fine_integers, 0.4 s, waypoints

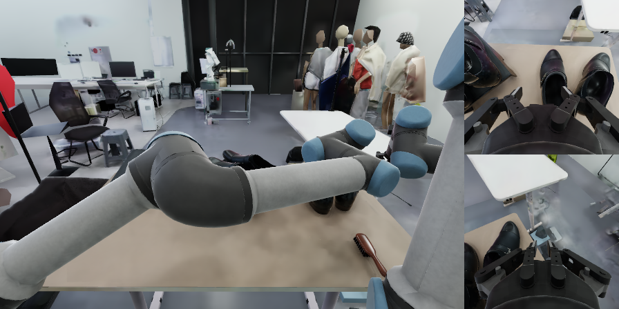R 592 -600 171, 44 -37 -82, -55 -83 8, 25. L 594 -313 132, 53 12 -84, 11 -99 -6, 85. Camera -120 2 583, 90 0 -45, 0 -100 0
59221,-59982,17066,26791,-7644,7988,2484,59406,-31339,13172,-29246,-1406,-8474,8492

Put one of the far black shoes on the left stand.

59242,-59995,17104,26801,-7654,7981,2473,59803,-31255,11458,-29253,-1422,-8495,4111
